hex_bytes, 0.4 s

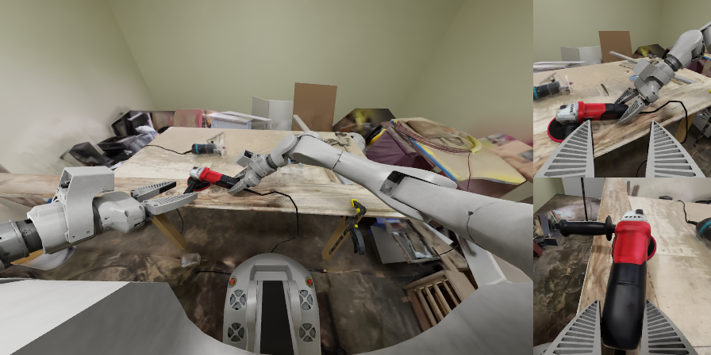R -157 489 481, -72 67 15, 11 -11 99, 61. L -247 321 296, 44 45 78, 87 0 -49, 84. Base. Camera 552, 0 67 74, 100 0 0

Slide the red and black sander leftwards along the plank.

7D47FC81783586A842D0A8008008008008008004D4800800800
